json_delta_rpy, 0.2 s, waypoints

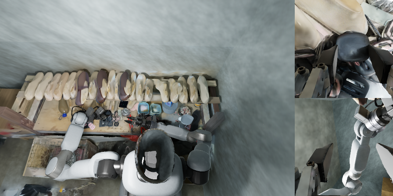R 364 196 204, 7 92 39, -9 39 -91, 61. L 468 392 55, 48 -47 -74, -70 -71 0, 43. Camera -82 22 1340, 49 2 -87, 3 -100 0

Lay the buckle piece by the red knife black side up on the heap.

{"right": {"position": {"x": -0.2, "y": 0.1, "z": 0.2}, "grip": 0.63}, "left": {"position": {"x": -2.2, "y": 1.2, "z": -4.8}, "rotation": {"roll": -0.5, "pitch": -0.1, "yaw": -0.5}, "grip": 0.22}}
